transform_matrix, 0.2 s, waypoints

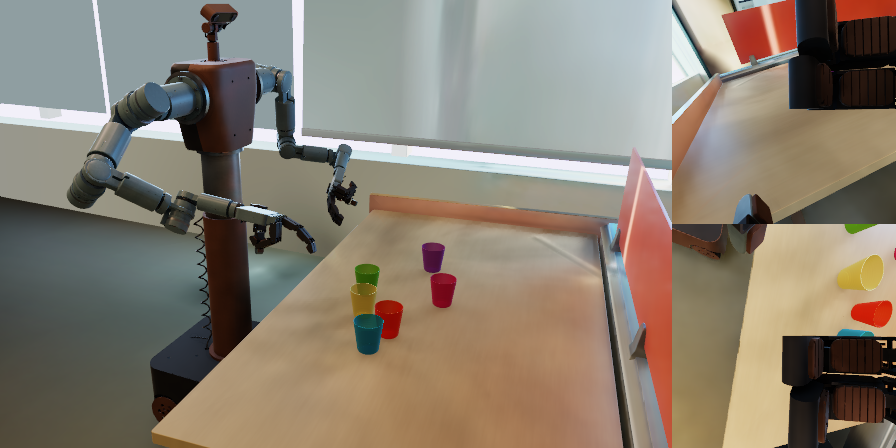R 443 -431 207, -4 -14 -99, -96 27 0, 144, tips -78 -42 124, -125 -203 92, -100 -217 86, -14 -82 62, 6 -92 53. L 362 368 87, 83 32 -46, 31 -95 -11, 146, tips -81 47 121, -118 210 87, -92 222 82, -12 83 61, 8 92 53. Base. Head 0 37. Camera 1188 -1758 842, -37 87 -34, 92 39 0
right matrix: -0.264 -0.963 -0.044 0.443 -0.953 0.268 -0.141 -0.431 0.147 0.005 -0.989 0.207; gripper: 0.144; thumb: -0.078 -0.042 0.124; index: -0.125 -0.203 0.092; middle: -0.100 -0.217 0.086; ring: -0.014 -0.082 0.062; little: 0.006 -0.092 0.053
left matrix: 0.473 0.308 0.825 0.362 0.056 -0.946 0.320 0.368 0.879 -0.105 -0.465 0.087; gripper: 0.146; thumb: -0.081 0.047 0.121; index: -0.118 0.210 0.087; middle: -0.092 0.222 0.082; ring: -0.012 0.083 0.061; little: 0.008 0.092 0.053
base: 0.000 0.000 0.000
head: 0.000 0.653

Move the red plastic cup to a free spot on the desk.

right matrix: -0.264 -0.963 -0.045 0.443 -0.953 0.268 -0.139 -0.431 0.147 0.006 -0.989 0.207; gripper: 0.145; thumb: -0.079 -0.043 0.124; index: -0.126 -0.204 0.091; middle: -0.101 -0.217 0.086
left matrix: 0.474 0.308 0.825 0.362 0.057 -0.946 0.320 0.368 0.879 -0.105 -0.466 0.087
base: 0.010 0.002 0.000
